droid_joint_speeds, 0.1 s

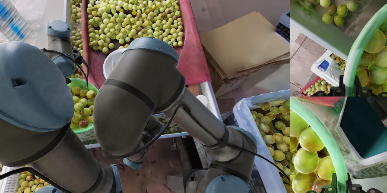R joints -29 -141 -134 51 107 105, 313 203 89, 8 73 -68, -58 -52 -63, 13. L joints -74 -110 -116 -49 114 60, 483 358 188, -18 35 -92, -73 -68 -11, 15. Camera 79 -21 915, 40 -2 -92, -6 -100 0

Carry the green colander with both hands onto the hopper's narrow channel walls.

[0.00, 0.32, -0.08, -0.23, 0.00, 0.00, 1.00, 0.00, 0.16, 0.11, -0.26, 0.00, 0.00, 1.00]
